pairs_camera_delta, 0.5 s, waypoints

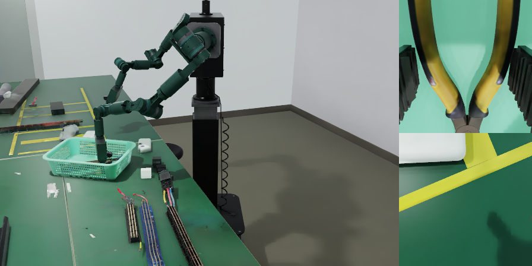R -565 -137 2546, -43 84 34, 5 -35 94, 79. L -485 180 2075, 0 94 34, 29 33 -90, 52. Base. Camera 907, 0 -94 -34

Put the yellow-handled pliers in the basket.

R: position x=+0 y=+0 z=+0 grip=+1 | L: grip=+12 | base forward=+0 left=+0 turn_left=+0.0
